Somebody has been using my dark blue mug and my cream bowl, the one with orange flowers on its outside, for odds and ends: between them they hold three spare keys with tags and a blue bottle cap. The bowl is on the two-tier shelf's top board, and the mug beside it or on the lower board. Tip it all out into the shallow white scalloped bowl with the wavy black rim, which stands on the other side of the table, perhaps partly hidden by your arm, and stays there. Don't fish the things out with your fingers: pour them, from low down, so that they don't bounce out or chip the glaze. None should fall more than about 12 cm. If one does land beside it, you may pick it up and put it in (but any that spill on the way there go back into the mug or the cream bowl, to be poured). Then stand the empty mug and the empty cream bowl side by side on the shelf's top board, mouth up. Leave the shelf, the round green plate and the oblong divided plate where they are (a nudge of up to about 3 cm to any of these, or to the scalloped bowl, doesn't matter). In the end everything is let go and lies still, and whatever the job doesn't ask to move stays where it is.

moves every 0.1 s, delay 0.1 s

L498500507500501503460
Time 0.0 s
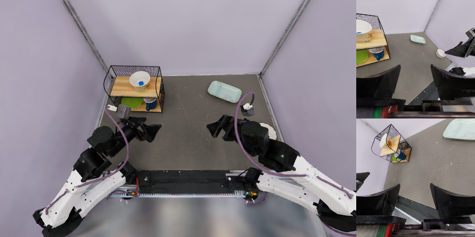C561 R538653326461541582584552514091 L470640327560513579578466447091

L496501513499502505460
L493501524499504510460
L494498528499508513479
L497494529500512515484
L499494529500515516494
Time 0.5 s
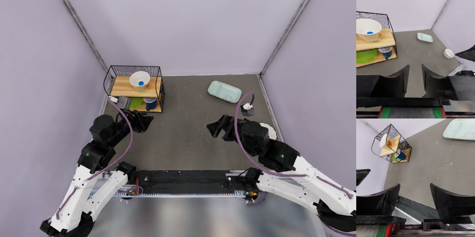C561 R538653326461541582584552514091 L465642338554523581584472453035

L499495528500516517500
L496495529501516517500
L494495529501515518500
L492495530502514518500
L492497530501513518500
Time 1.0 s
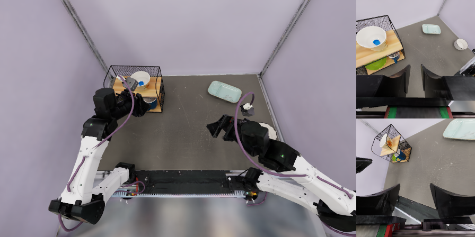C561 R538653326461541582584552514091 L462643354556539573582486445032

L490496530501512518500
L489496531501511518500
L488497532500510518500
L487499531499510518500
L486500531499509518500
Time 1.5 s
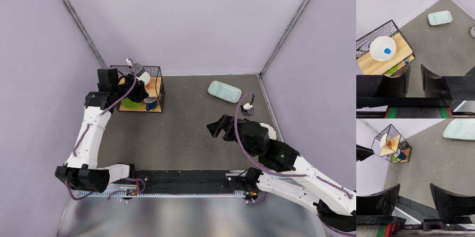C561 R538653326461541582584552514091 L459643368553551567578501437032

L488500519499507514500
L487501516499505513500
L488500513499505512500
L488497517500504512500
L489499513499503509500
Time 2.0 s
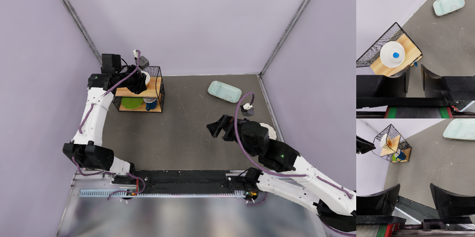C561 R538653326461541582584552514091 L456644380549562562571513431032

L490501509499503508500
L491499506499502507500
L491497506500502506500
L492497506500502506500
L493498505499502505500
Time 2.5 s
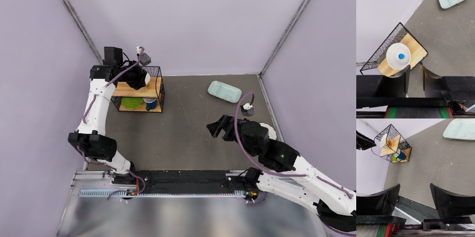C561 R538653326461541582584552514091 L453645385545567560567518429032

L493498506499502505500
L493498506499502505500
L494498503499501504500
L495498500
L496497497
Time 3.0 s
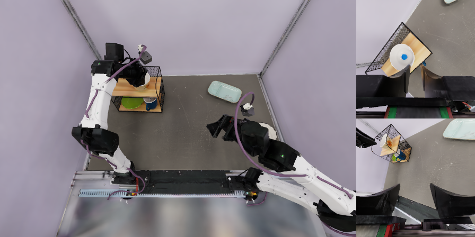C561 R538653326461541582584552514091 L452645389542570558565521427032

L496496497
L497496497
L497496498
L498498499
L499498499
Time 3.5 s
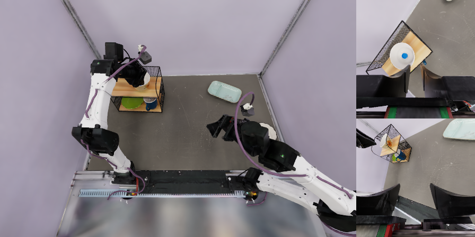C561 R538653326461541582584552514091 L451645388541570558565522427032

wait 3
L503503504
L505507508
L509513516
L514519524
L517525531
L519528534501499499500
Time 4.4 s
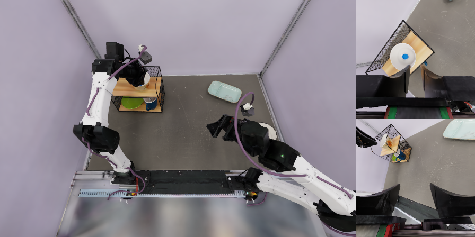C561 R538653326461541582584552514091 L452647391541571557565522427032

L517528529
L512528523502498499500
L509521516
L507518513503498499500
L507517511503499499500
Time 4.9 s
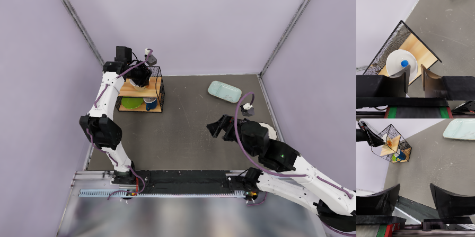C561 R538653326461541582584552514091 L454657398541571557565521427032

L506519509
L506512507
L505508507503499499500
L505507507503499499500
L504509506
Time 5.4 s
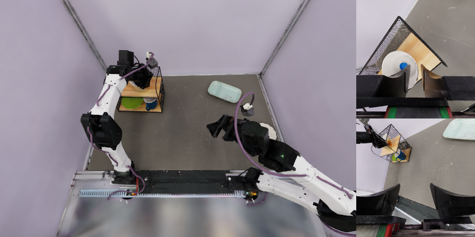C561 R538653326461541582584552514091 L454663400541571557565521427032

L503509505
L503509505
L503508504
L504505504
L504502503
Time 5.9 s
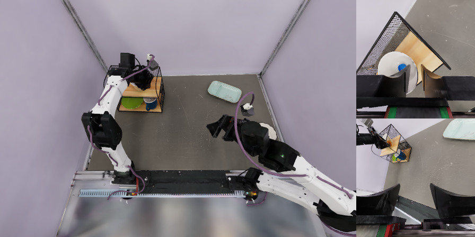C561 R538653326461541582584552514091 L454666401541571557565521427032

L504501503
L504501502
L504501502
L503500501
L502498501
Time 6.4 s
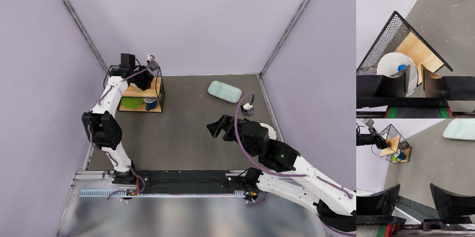C561 R538653326461541582584552514091 L454667401541571558565522427032

L502497500
L502497500
L502497499
L502497498
L502497498
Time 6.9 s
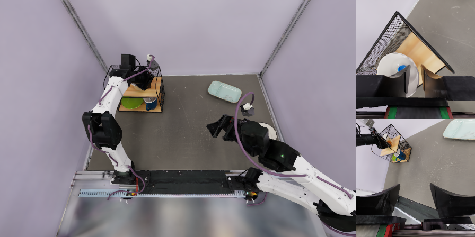C561 R538653326461541582584552514091 L455667402540570559566522428032

L501497498
L500497499
L500498499
hold
hold
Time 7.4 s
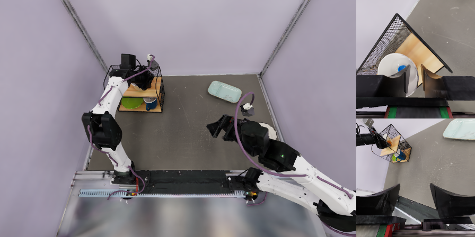C561 R538653326461541582584552514091 L455667402541570559566522428032

hold
L500500499500501500468
L500500499500501500468
L500500499500500500481
L500499501500501500492
L500499501500501500492
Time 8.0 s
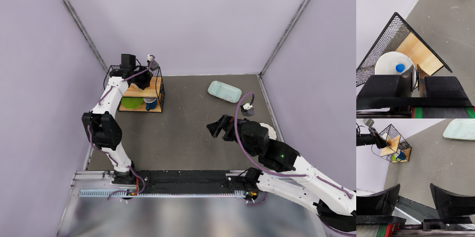C561 R538653326461541582584552514091 L455667401540570558566522428009

L500499501500501500492
L500493500
L500488500
L500479497
L500471496
L500468492
L500469487
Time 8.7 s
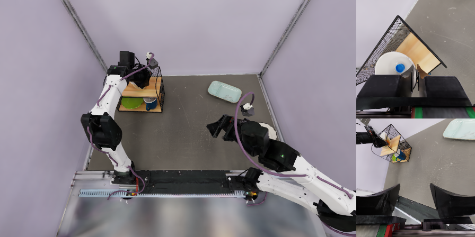C561 R538653326461541582584552514091 L455662400540571557566521428009

L500477489
L501481492
L501483498504500500492
L502485501505500499492
L502486502505500499492
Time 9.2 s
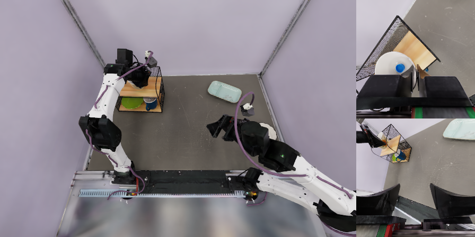C561 R538653326461541582584552514091 L454659396540573556566519427009

L502486502505500499492
L502487503504501500492
L501491504504501500492
L501494504
L500499503
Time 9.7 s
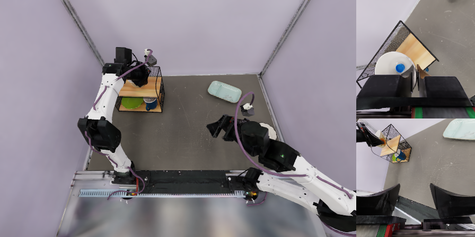C561 R538653326461541582584552514091 L455656396541571558566521428009

L500500503
L500500502
L500500502
L500500502
hold
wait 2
